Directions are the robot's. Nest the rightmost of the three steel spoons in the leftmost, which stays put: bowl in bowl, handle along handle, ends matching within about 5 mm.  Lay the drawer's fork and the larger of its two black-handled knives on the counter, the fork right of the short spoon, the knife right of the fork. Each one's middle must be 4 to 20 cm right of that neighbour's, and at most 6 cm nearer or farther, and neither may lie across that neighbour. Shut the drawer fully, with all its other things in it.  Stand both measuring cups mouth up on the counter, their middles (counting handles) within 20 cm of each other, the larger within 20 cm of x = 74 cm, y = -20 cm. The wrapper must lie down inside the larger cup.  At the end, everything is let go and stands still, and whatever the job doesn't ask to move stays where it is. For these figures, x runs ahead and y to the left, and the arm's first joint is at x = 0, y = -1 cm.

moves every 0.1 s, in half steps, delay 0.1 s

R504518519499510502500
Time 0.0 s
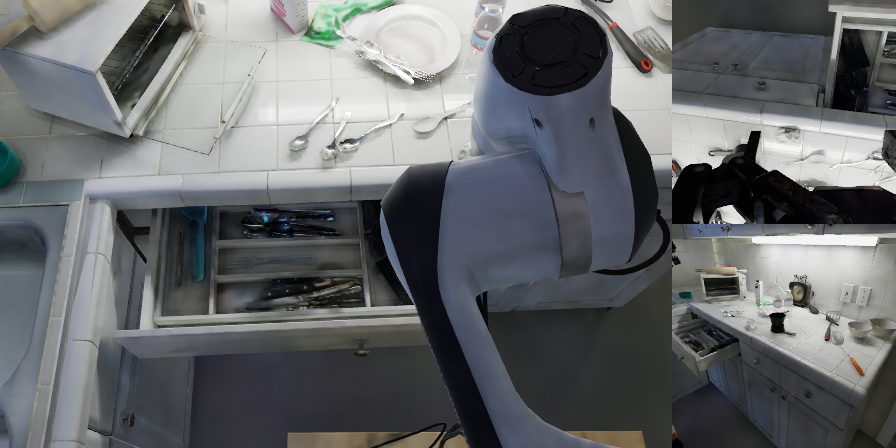C563 R553655344518595526402520494085e555606208

R509536540498520506500
R518566576496538509500
R526590607495552514500
R529610631493564517500
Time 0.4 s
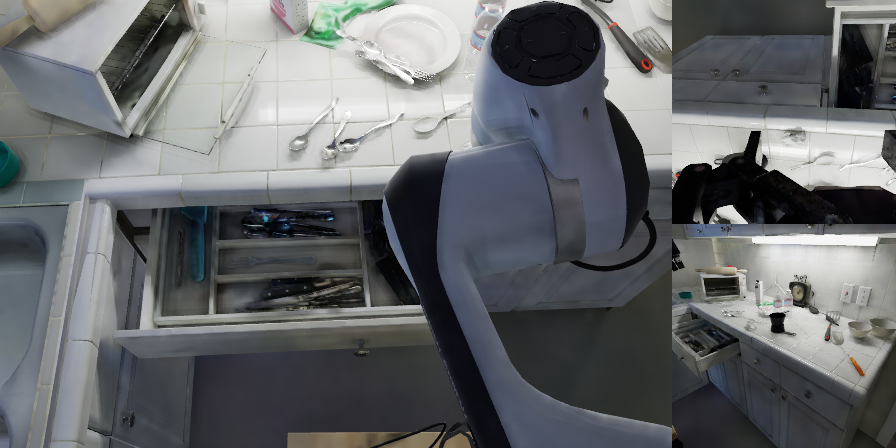C563 R554660349518595524402518504085e553602214

R528620643491568520500
R525620651490572522500
R522616656490572522500
R521614660491572523500
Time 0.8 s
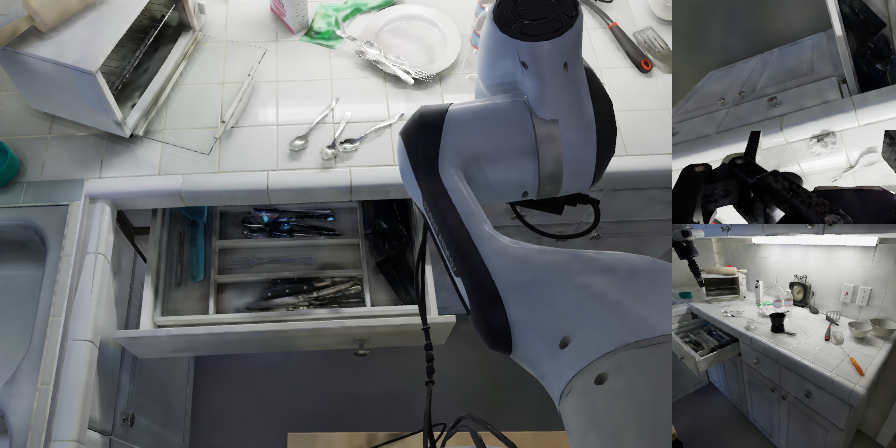C563 R560678366517598515407511536085e550592238

R520614662491572523500
R520616662493572524500
R520618662493572524500
R517618655494570523500
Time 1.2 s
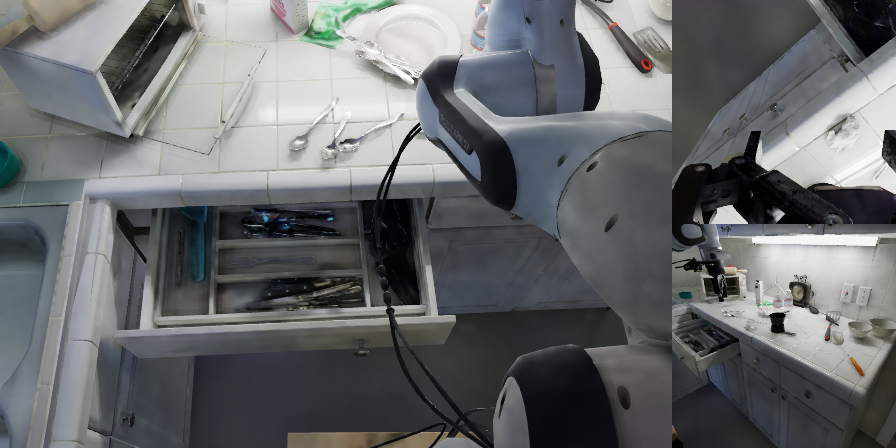C563 R564693383512599507422505562085e553589265

R516618649494568520500
R511614633496562517500
R507612621498556513500
R502590593500544510500
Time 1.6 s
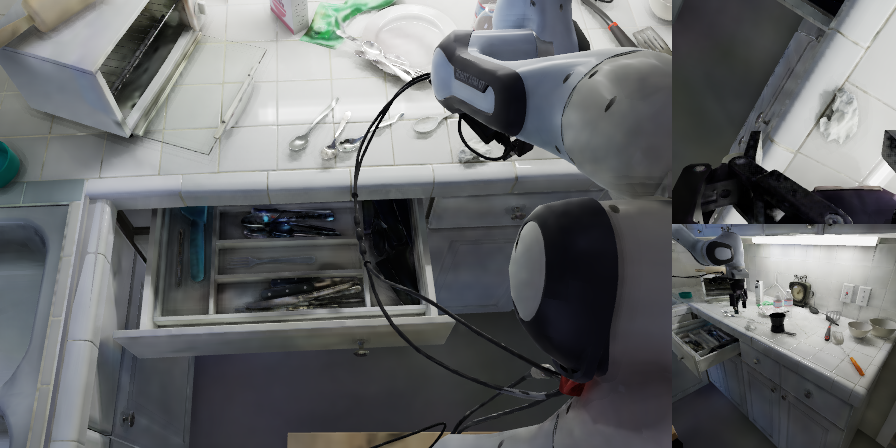C563 R567711401504600500446502584085e561596292

R499568572501534506500
R496536548502522504500
R495510533502512501500
R497496522502508501500
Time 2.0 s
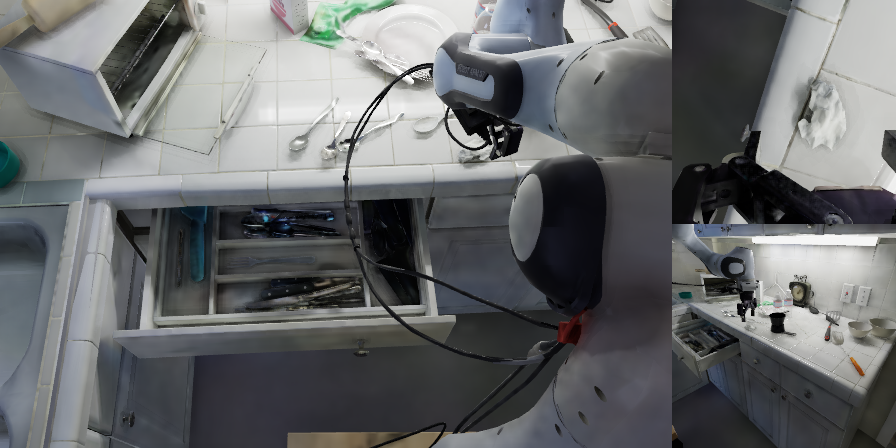C563 R568725411500600499462501593085e565604306

R497490515
R498492511
R497494508
R495496507
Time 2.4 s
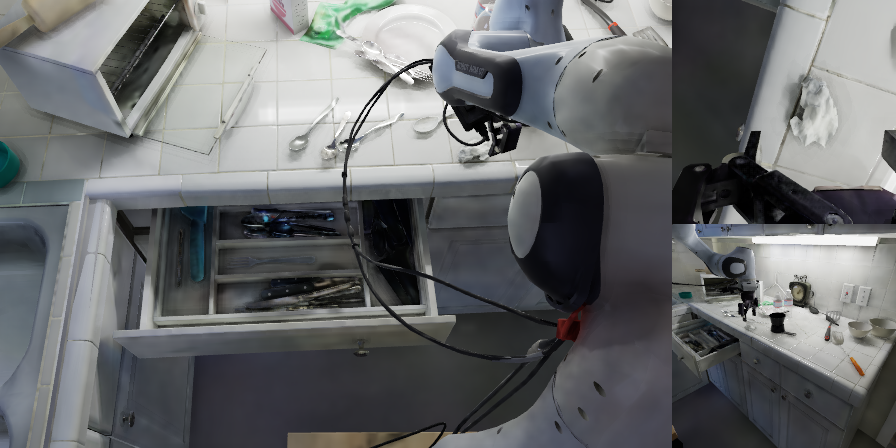C563 R568724413500600500464500593085e565605307

R497498505
hold
hold
hold
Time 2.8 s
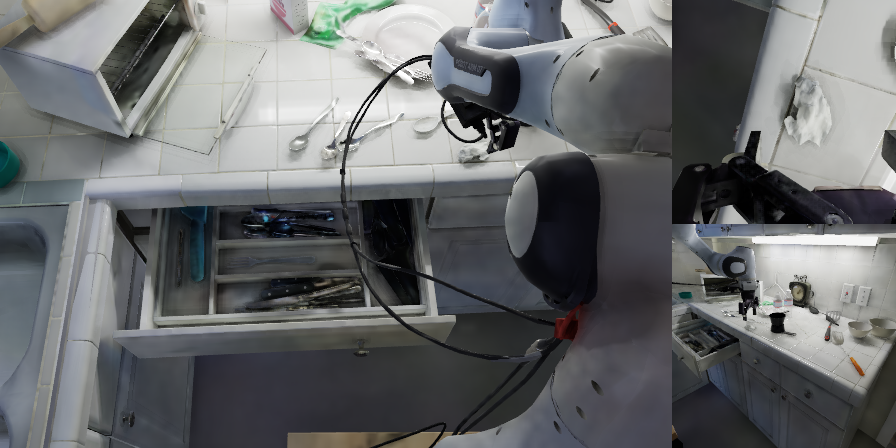C563 R567724414500600500466500594085e564605307

R501500496
R501500496
hold
hold
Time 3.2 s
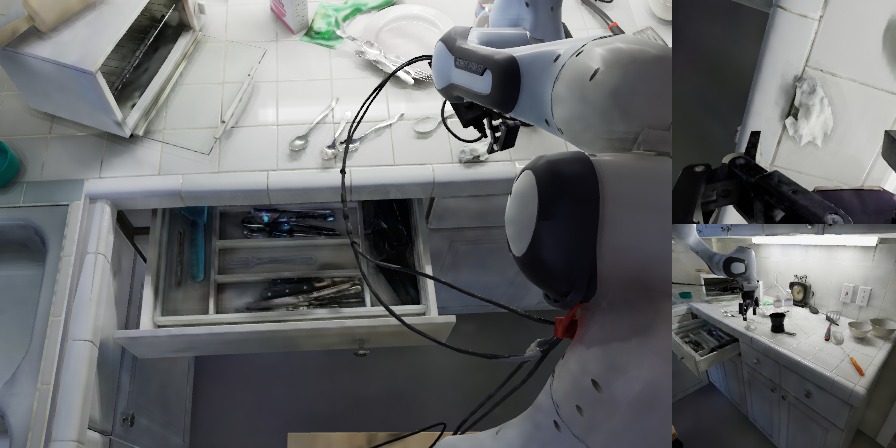C563 R568724414500600500466500594085e564605307

hold
hold
R500516500500512500484
R500534500500528500484
R499552502501536498474
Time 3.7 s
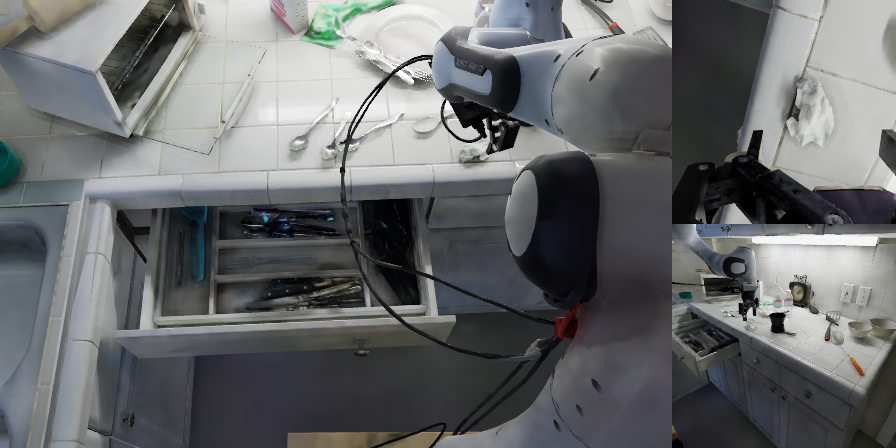C563 R568724414500600499467501594082e564605307

R499562504503538499484
R499560509506526499486
R499554509506516499493
R500544507506508499500
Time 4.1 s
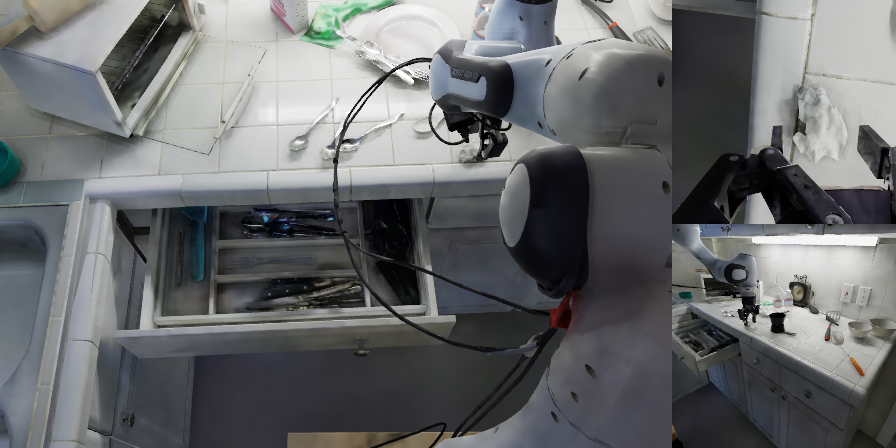C563 R568731413500600497483503599056e564608311

R500538507506504499500
R500524507507502500500
R500514510507502500500
R500508507507502500500
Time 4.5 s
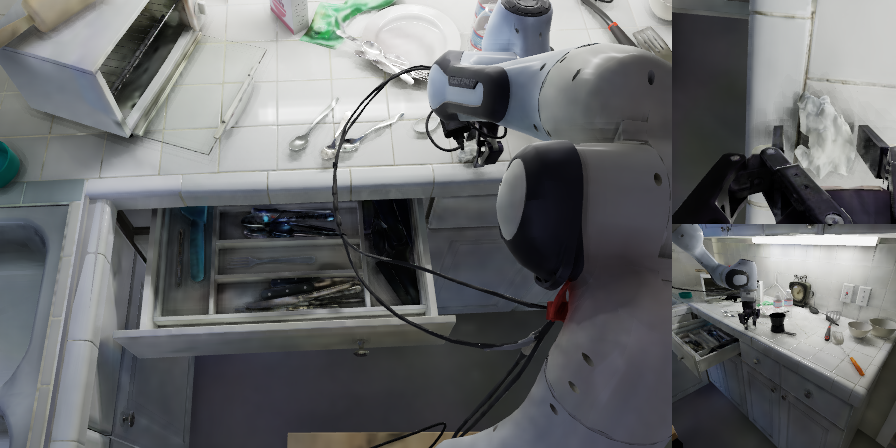C563 R568737413500600497486503599055e564610313

R500504507507502500500
R500504507507502500500
R500504507506500499500
R499506504506500499460
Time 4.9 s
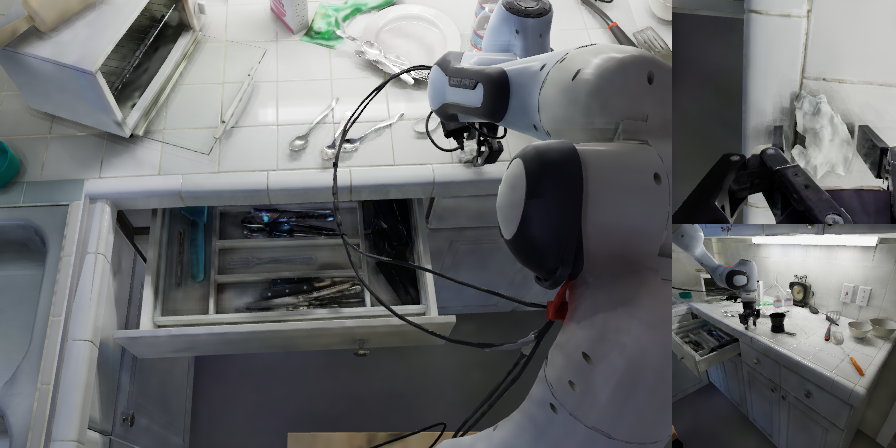C563 R568737414500600498487502599055e564610313

R498504499503500499460
R499504497501500498460
R499500497501500498460
R499500497501500498462
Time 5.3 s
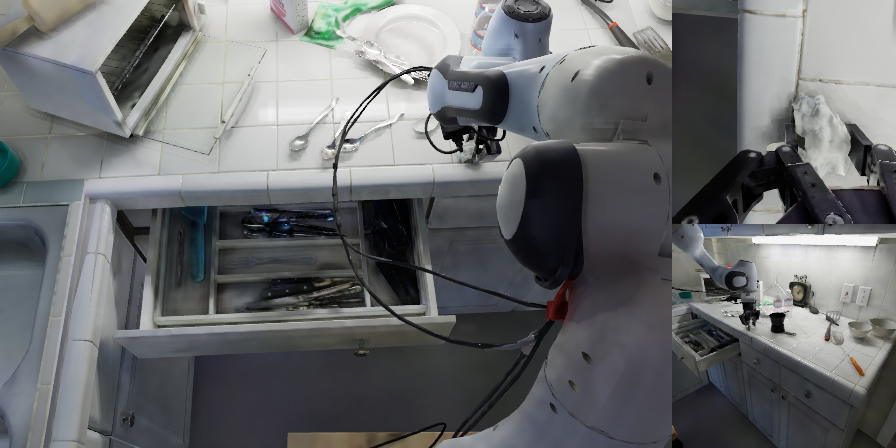C563 R568738414500600500487500599038e564610313

R499500497500500500462
R501498496498500499462
R501498496
R501498496
R501498496
R501498496
R501470496
R501444496
R506398499
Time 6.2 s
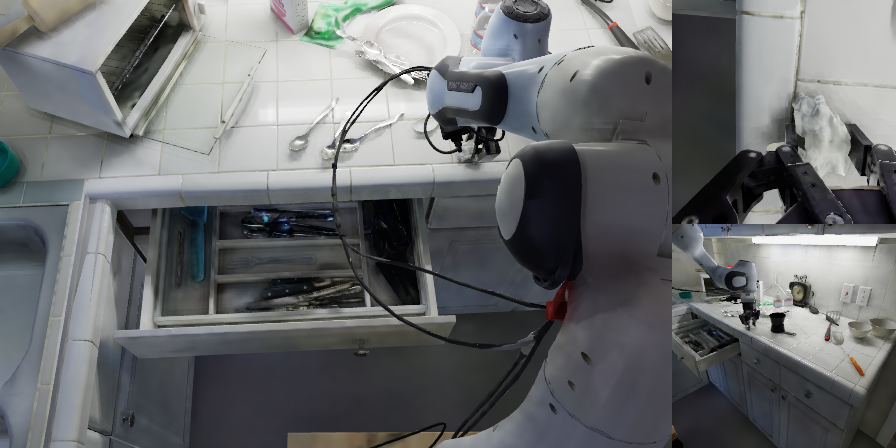C563 R567738415500600500487500599038e564609313

R509360501
R536348525504502501490
R562352547508504503490
R596390576511506505490
